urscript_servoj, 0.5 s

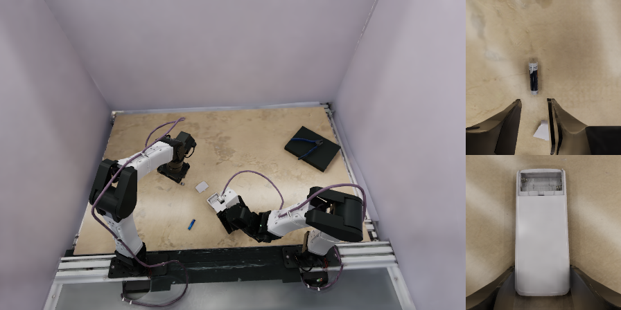R joints 74 87 24 23 26 19, 165 -20 19, 62 51 -59, 63 -77 0, 54. L joints -25 106 75 -55 -20 -87, 322 177 52, 17 30 -94, 88 -47 2, 31. Camera -182 -33 945, 56 -1 -83, -5 -100 -2
servoj([1.2978, 1.5190, 0.4211, 0.4052, 0.4575, 0.3258]) # right
rq_move(110) # right
servoj([-0.4403, 1.8563, 1.3116, -0.9662, -0.3407, -1.5239]) # left
rq_move(171) # left

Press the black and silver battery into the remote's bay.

servoj([1.2960, 1.5181, 0.4232, 0.3607, 0.4362, 0.3245]) # right
rq_move(218) # right
servoj([-0.4356, 1.8783, 1.2603, -0.8978, -0.3389, -1.5196]) # left
rq_move(172) # left
